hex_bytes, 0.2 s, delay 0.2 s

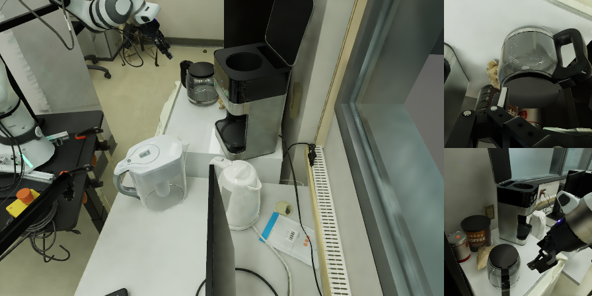R -209 598 1131, 48 87 11, -26 3 96, 88. Camera 967, 0 71 70, 100 0 0

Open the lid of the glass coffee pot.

7D580B8A28C36FF89700C
